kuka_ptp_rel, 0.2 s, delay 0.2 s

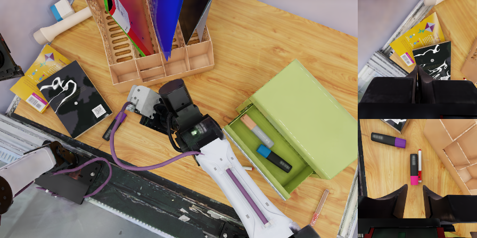R joints 54 109 78 -21 -22 -31, 241 99 92, 3 67 -74, 100 2 6, 39. L joints 45 72 60 -52 0 0, 191 492 153, 31 30 -90, 70 -71 0, 0. Camera 155 1 749, 15 6 -99, 40 -92 0

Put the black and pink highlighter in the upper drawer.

R: PTP_REL {A1 -1.62, A2 1.03, A3 -3.33, A4 3.14, A5 -1.37, A6 -0.43}
R: GRIP(39.9)
